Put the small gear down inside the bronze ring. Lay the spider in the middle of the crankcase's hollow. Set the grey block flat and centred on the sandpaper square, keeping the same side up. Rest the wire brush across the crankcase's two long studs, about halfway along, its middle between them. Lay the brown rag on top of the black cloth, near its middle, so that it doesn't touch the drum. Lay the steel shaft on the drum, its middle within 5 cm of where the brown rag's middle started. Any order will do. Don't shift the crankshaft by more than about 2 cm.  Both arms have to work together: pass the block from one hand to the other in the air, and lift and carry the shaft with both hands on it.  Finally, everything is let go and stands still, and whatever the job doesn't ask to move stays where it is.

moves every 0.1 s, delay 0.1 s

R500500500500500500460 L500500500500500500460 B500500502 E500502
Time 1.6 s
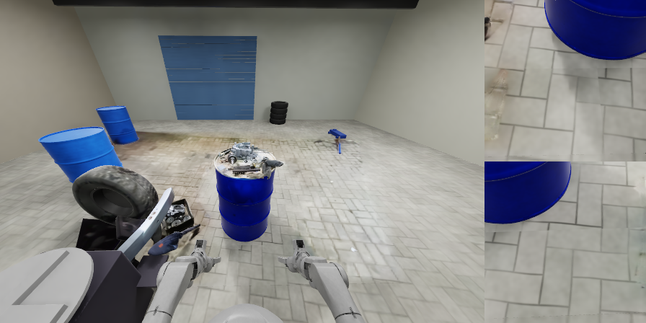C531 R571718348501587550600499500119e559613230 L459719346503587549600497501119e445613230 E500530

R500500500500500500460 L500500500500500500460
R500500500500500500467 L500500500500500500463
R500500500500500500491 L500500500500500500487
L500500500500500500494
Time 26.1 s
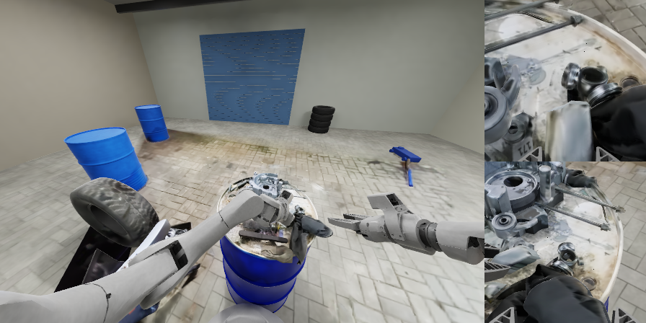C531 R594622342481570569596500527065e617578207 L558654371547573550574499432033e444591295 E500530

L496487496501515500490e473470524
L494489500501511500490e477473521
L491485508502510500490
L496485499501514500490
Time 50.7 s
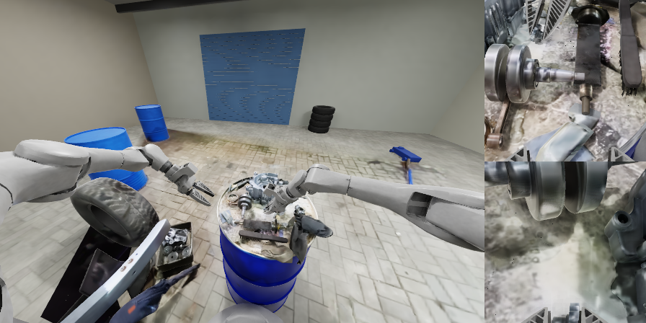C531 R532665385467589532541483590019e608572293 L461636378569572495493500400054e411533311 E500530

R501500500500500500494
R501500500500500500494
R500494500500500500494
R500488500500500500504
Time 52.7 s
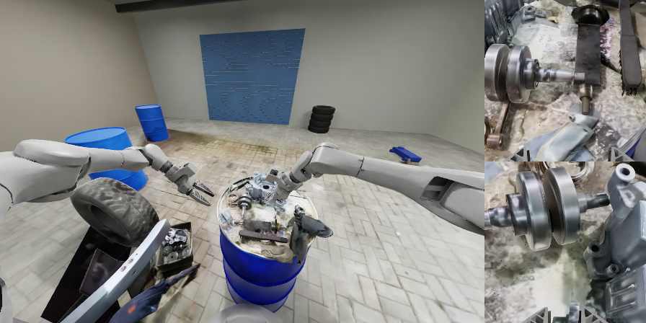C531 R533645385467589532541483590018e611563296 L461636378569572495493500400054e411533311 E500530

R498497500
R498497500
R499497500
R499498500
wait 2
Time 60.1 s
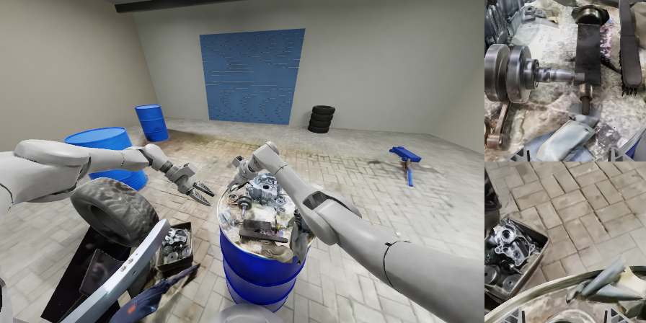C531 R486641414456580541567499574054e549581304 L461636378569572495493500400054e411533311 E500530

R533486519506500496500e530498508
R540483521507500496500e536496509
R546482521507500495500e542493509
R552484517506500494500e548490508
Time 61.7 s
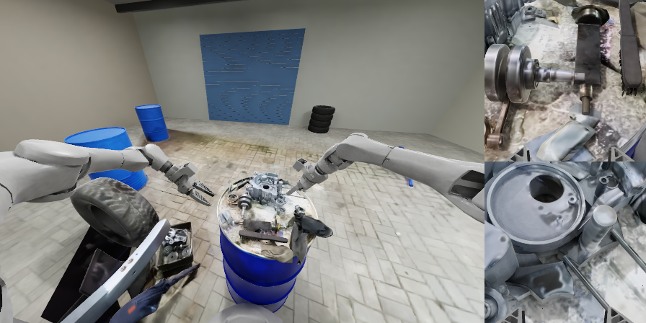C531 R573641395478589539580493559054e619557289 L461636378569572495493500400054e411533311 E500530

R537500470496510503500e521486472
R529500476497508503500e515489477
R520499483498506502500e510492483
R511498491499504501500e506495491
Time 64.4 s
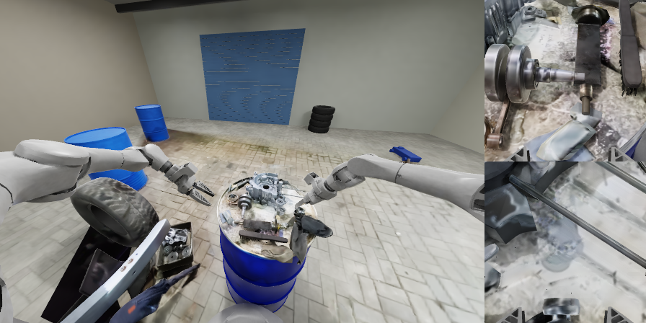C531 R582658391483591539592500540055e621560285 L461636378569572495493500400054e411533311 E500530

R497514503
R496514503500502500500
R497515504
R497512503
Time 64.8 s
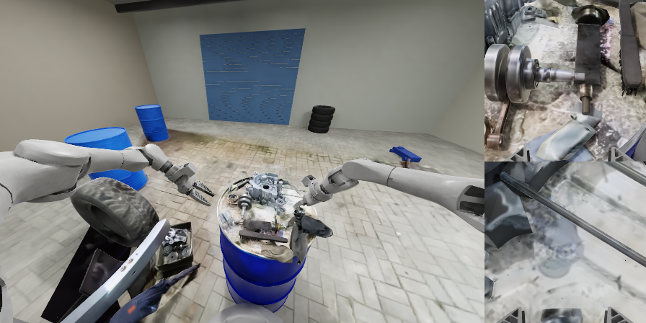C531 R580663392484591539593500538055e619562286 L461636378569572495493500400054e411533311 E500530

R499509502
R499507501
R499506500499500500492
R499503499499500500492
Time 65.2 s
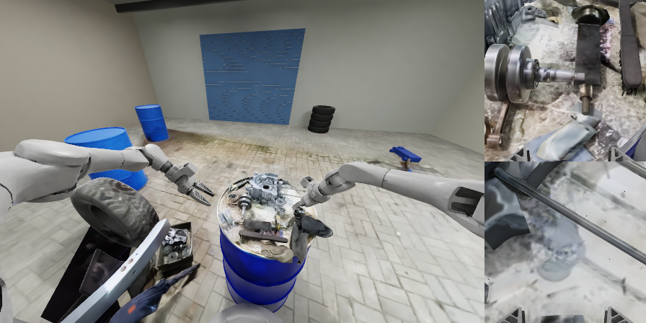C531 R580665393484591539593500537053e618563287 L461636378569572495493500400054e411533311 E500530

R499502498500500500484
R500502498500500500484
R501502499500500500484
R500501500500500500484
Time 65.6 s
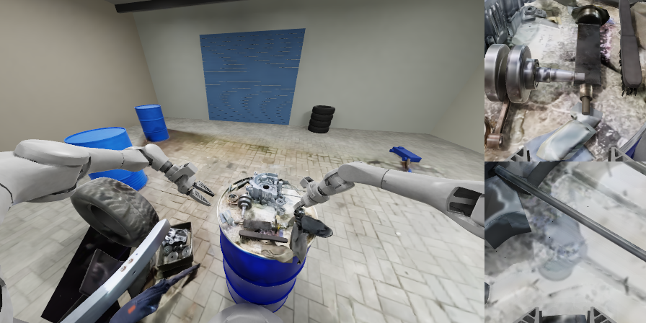C531 R580666393485591539593500537031e618564288 L461636378569572495493500400054e411533311 E500530

R500501500500500500492
R500501499500500500492
R500495499500500500492
R500489499
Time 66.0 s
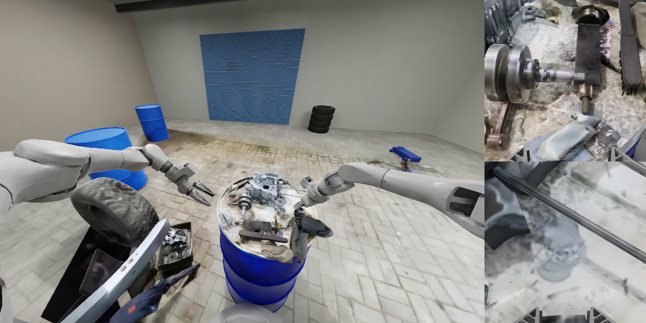C531 R580666393484591539593500537030e618563287 L461636378569572495493500400054e411533311 E500530

R501484501
R501481503
R501479505
R501480504
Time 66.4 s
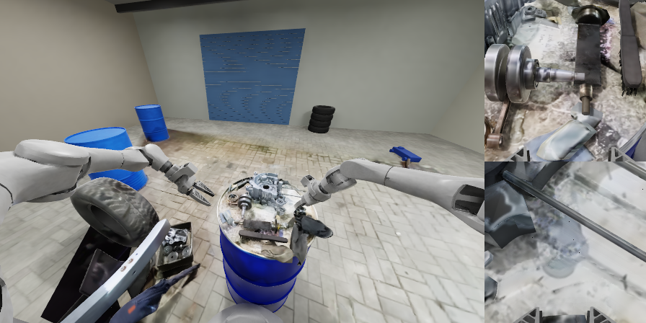C531 R580661392484591538593500537030e619562287 L461636378569572495493500400054e411533311 E500530

R501480504
R501480504
R501479505
R501479505
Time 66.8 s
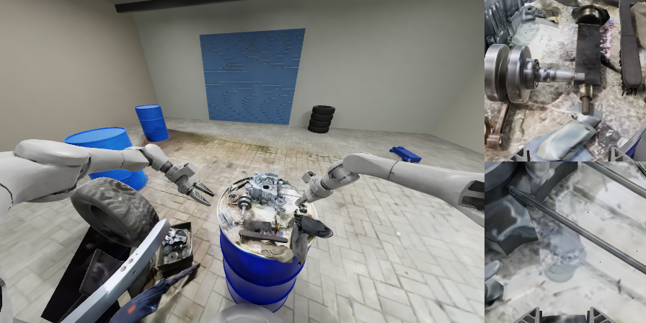C531 R580656392484591538593500537030e620560287 L461636378569572495493500400054e411533311 E500530

R500479504
R500480504
R501486504
R501492504
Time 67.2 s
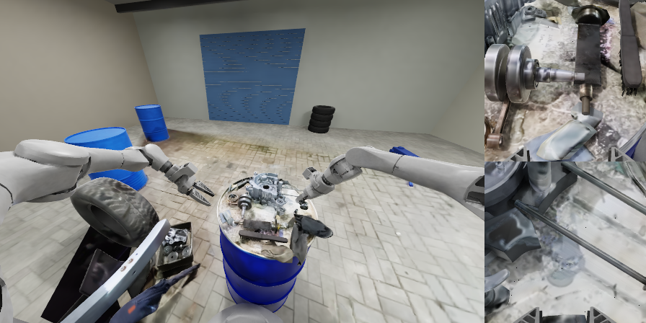C531 R580651392484591538593500537030e620558288 L461636378569572495493500400054e411533311 E500530

R500495503
R500495503
R500495503
R500496502
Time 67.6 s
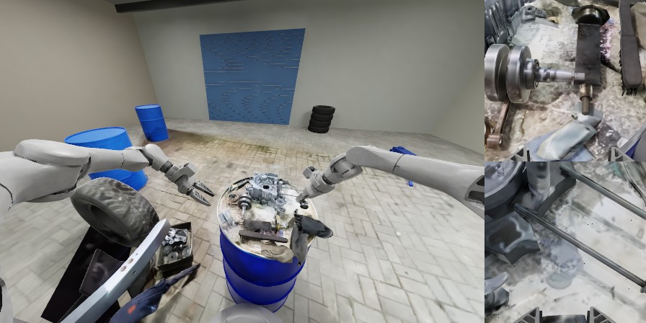C531 R580650392484591539593500537030e620557288 L461636378569572495493500400054e411533311 E500530

R500497502
hold
hold
hold
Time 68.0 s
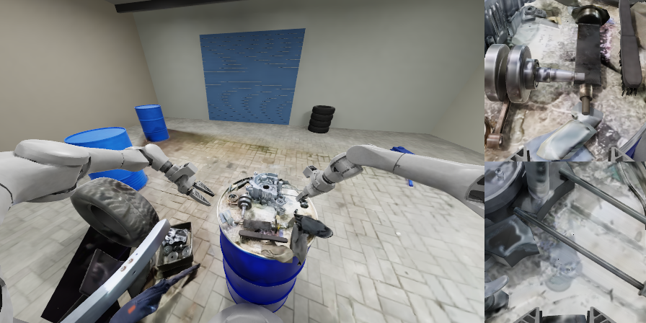C531 R580649393484591539593500537030e620557289 L461636378569572495493500400054e411533311 E500530

R498498505e498501503
R493493519503498499490e492503510
R485486537507496498490e484507518
R475481549509495498490e475511525
R466481554509496499490e465514530
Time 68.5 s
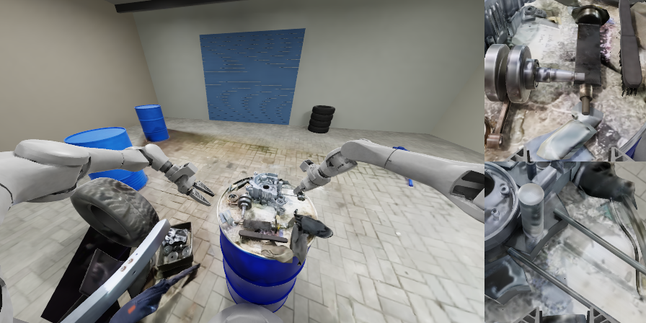C531 R576641408486587547591493540030e613559295 L461636378569572495493500400054e411533311 E500530

R458481555508496500490e457516532
R453484551507497501490e450517531
R449490543505499503490e445517527
R448501531502500504490e443516522
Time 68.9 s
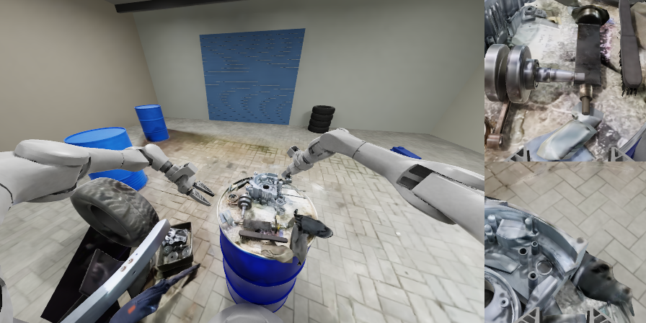C531 R564632429485581557590488541030e599564305 L461636378569572495493500400054e411533311 E500530

R448511519499500505490e443514517
R449520508496501506490e445512511
R452527497495501506490e451510507
R457529490494501505490e459508502
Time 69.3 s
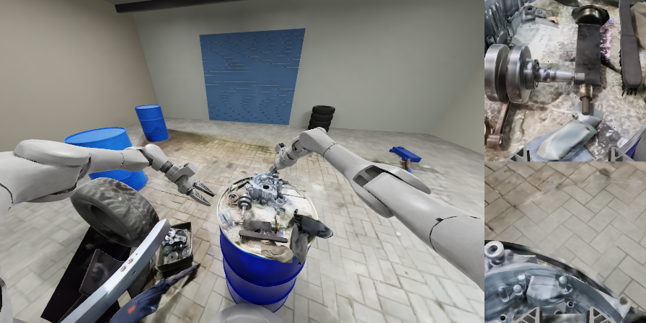C531 R547633439481579558592494538030e577568312 L461636378569572495493500400054e411533311 E500530

R466528487494500503490e469505501
R478519490496499502490e481502500
R489509495e492501500
R496505497
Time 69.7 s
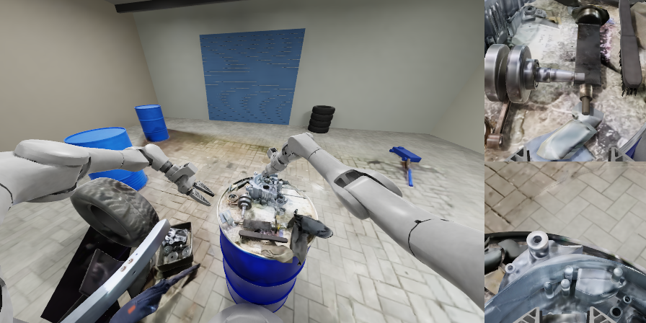C531 R536641436478582554592499538030e567570312 L461636378569572495493500400054e411533311 E500530

R498503498
R499503498
R499503498
R499503498
R499502499
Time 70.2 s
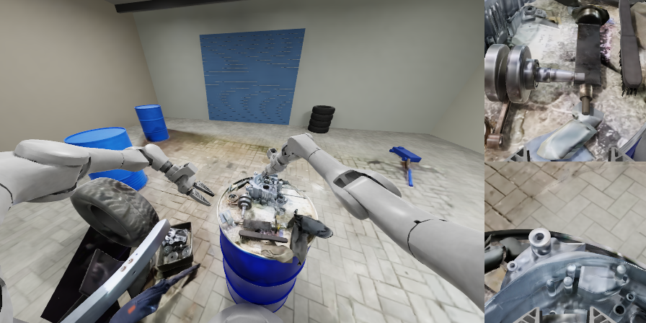C531 R536641435478582553592500538030e566570312 L461636378569572495493500400054e411533311 E500530

R499501499
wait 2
R500507500
R500512500
R500515501
R500515501
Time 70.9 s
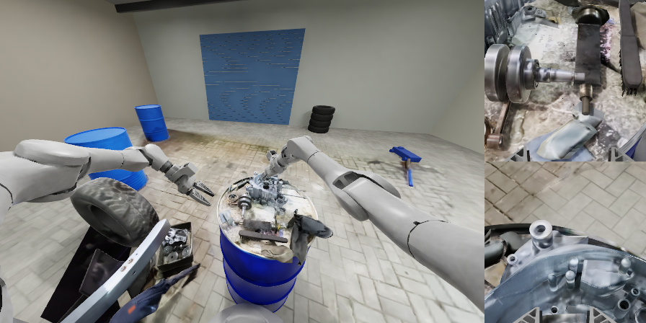C531 R536645435478582553592500538030e566571312 L461636378569572495493500400054e411533311 E500530

R500514501
R500511501
R500507501
R500505501
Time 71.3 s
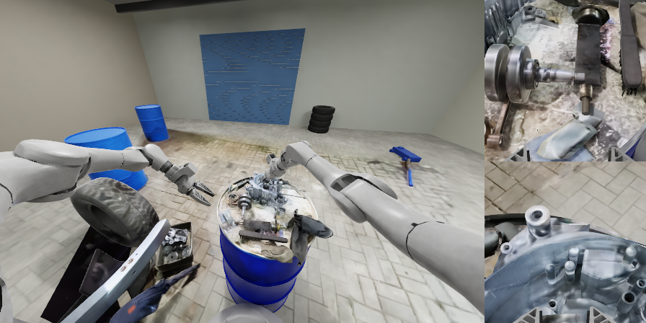C531 R536650435478582553592500538030e565572311 L461636378569572495493500400054e411533311 E500530

R500505501
R500504501
R500502501500500500529
R500501501500500500529
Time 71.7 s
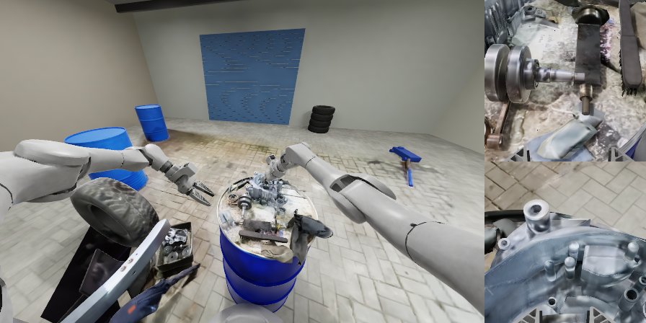C531 R536652435478582553592500538034e564573311 L461636378569572495493500400054e411533311 E500530

R500499502500500500519
R500497502
R500497503
R501498502
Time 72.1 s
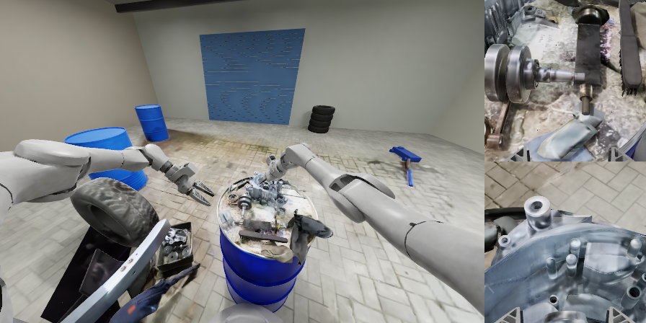C531 R536652435478582552592501538057e564572311 L461636378569572495493500400054e411533311 E500530

R500498501
R501494497
R504490494
R506491490
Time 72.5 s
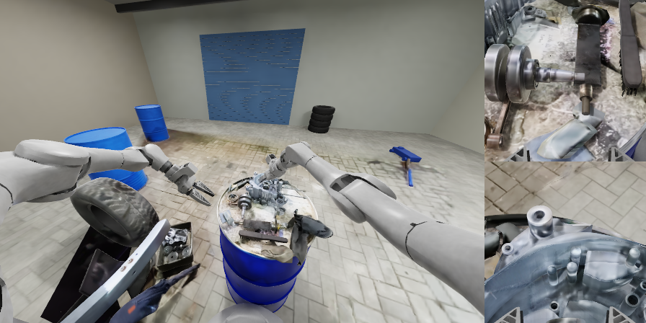C531 R535650435478582553592500539057e565573311 L461636378569572495493500400054e411533311 E500530

R505492490
R505492490
R505491490e515504496
R506491489500501500492e516503496
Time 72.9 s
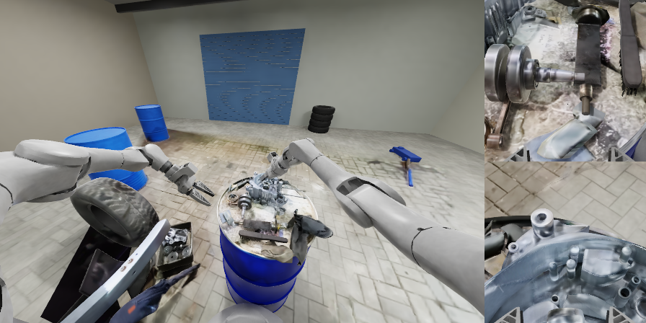C531 R536644432477582553592501539057e570575310 L461636378569572495493500400054e411533311 E500530

R509491490500501499492
R507492490499500499485
R504495493499500500490
R502499496
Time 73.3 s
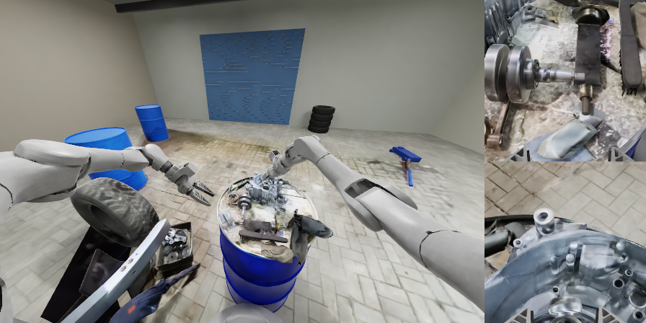C531 R538640429478582553592500539040e574576309 L461636378569572495493500400054e411533311 E500530

R502502497
R501502498
R502502498
R501502498
R501502499
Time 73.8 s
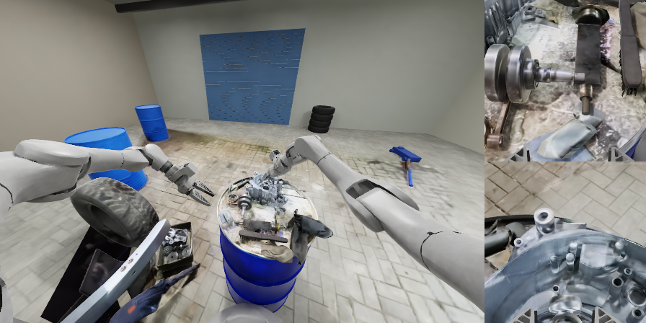C531 R539640428478582553592500538037e574576308 L461636378569572495493500400054e411533311 E500530

hold
hold
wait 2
R501497501501499499500e502500500
R504491502503497498500e510500498
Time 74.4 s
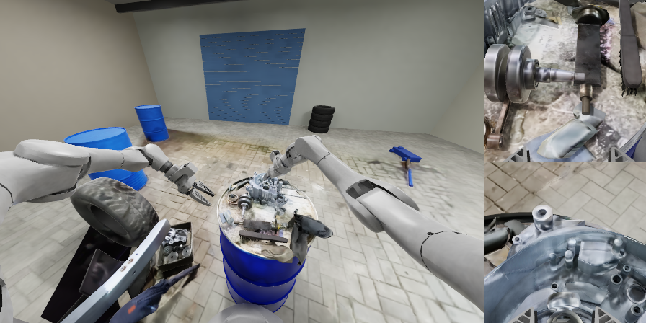C531 R539640428478582553592500538037e576576308 L461636378569572495493500400054e411533311 E500530

R508485502506493497500e522501494
R511479501508488496500e532501490
R513480493508484493500e540499486
R509486478507481492500e547497481
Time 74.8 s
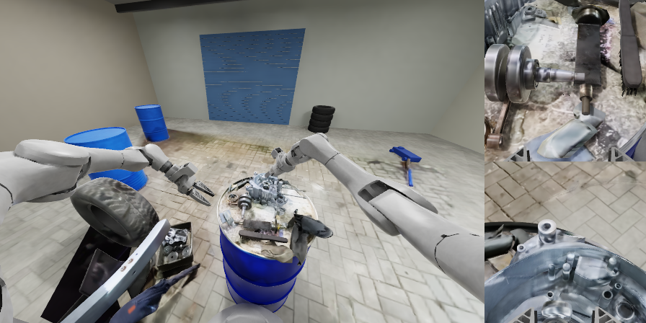C531 R541634428474579556586493550037e584576305 L461636378569572495493500400054e411533311 E500530

R506494462505477491500e552495476
R505507443501475490500e553492471
R505519424496474489500e551488467
R507527409493473489500e548485464
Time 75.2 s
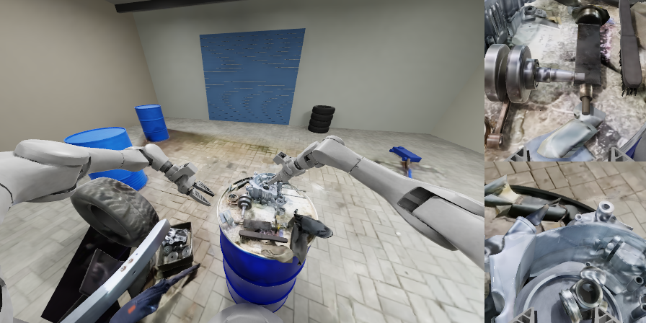C531 R541634408466580549563482575037e603573296 L461636378569572495493500400054e411533311 E500530

R510531398490474490500e544483462
R514532393487476491500e538482462
R516528396486480493500e531482465
R516521408487484494500e524484469
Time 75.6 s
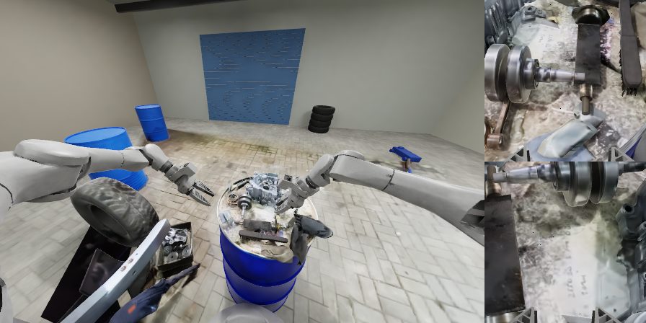C531 R545647362464591518527492596037e620567281 L461636378569572495493500400054e411533311 E500530

R514515428490488496500e517487476
R508509456494492498500e510492485
R504504482498497499500e504496494
R501502495
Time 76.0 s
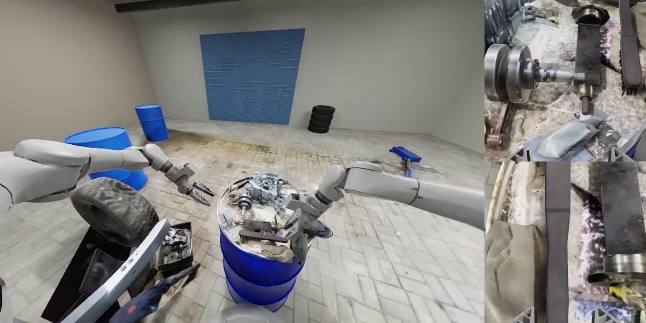C531 R548651342466594506516500599037e626563274 L461636378569572495493500400054e411533311 E500530

R501501498
R500501498
R500501498
hold
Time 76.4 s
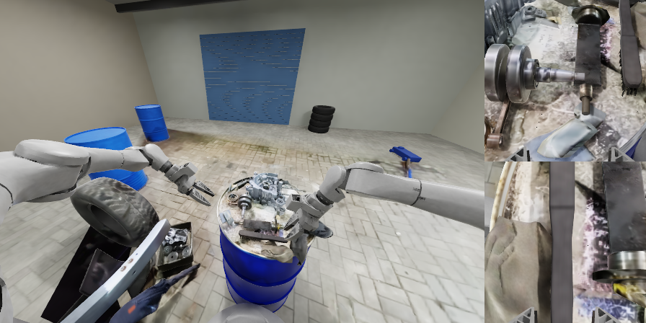C531 R549651342466594505516500599037e626562273 L461636378569572495493500400054e411533311 E500530

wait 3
R496505500
R493510501
R492513501
R493514501
R493514500
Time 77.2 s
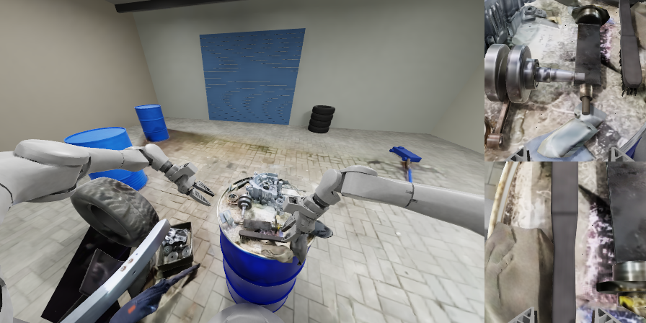C531 R545655342466594505515500599037e625565274 L461636378569572495493500400054e411533311 E500530

R493514500
R495513501
R497510501
R498508501
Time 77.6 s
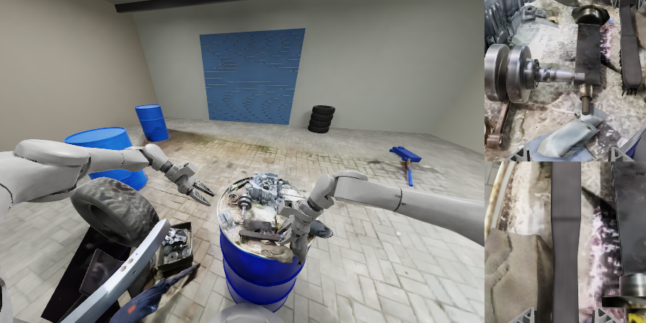C531 R542659342466594505515500599037e623568276 L461636378569572495493500400054e411533311 E500530

R498506500
R499506500
R501504500499501499490
R502503500499501499490
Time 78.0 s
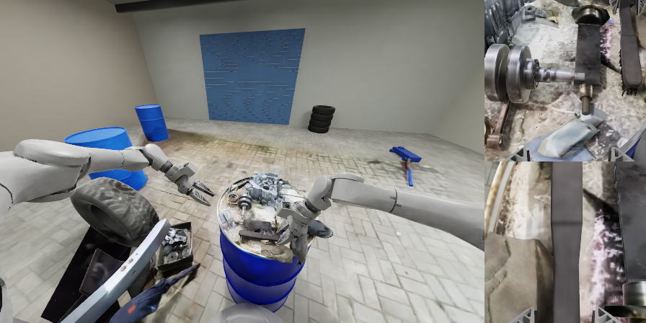C531 R541661342466594505515500599032e622569276 L461636378569572495493500400054e411533311 E500530

R502501500500500499481
R502501500500500499482
R502500500500500500486
R502500501500500500486
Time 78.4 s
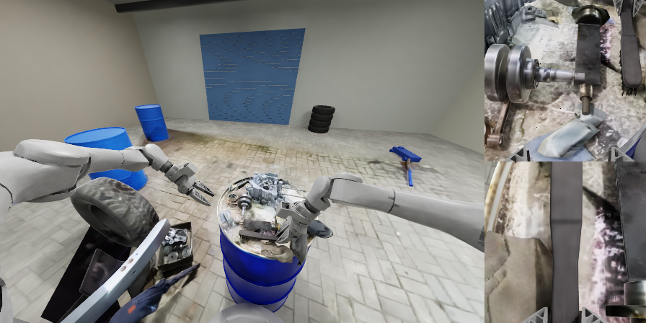C531 R541661342466594505515500599019e622569277 L461636378569572495493500400054e411533311 E500530

R501500501500500500491
R500500500500500500491
R500494500500500500491
R500488500
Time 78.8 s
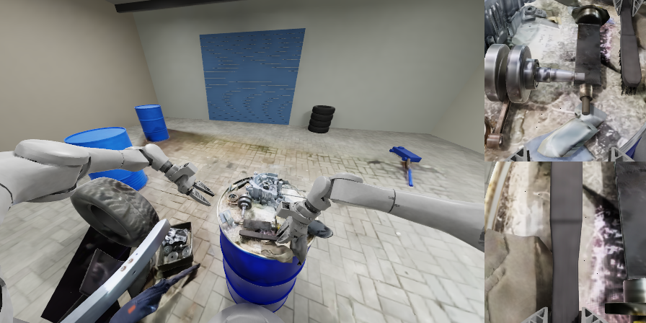C531 R541661342466594505515500599019e622569277 L461636378569572495493500400054e411533311 E500530

R500483502
R500482502500501501490
R500483502
R501483502
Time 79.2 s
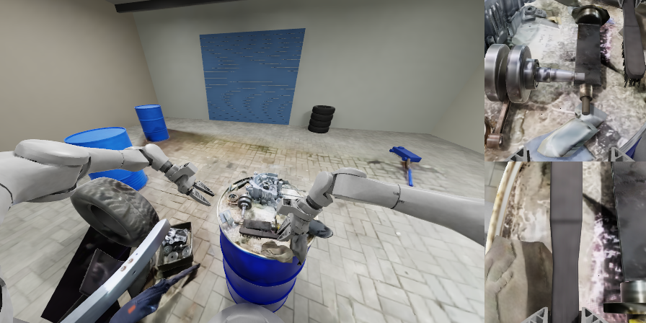C531 R541656342466594505516501599019e622567277 L461636378569572495493500400054e411533311 E500530

R500483502
R499483502499506504490e503499495
R499483502497512508490e506500488
R502495496496509506490
